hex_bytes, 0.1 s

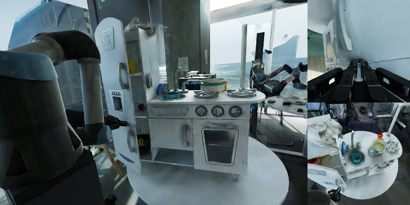R -186 282 735, 86 35 36, -33 -14 93, 7. Camera 646, -2 24 97, 100 10 0

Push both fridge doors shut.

7F78248377D87E9811FA0
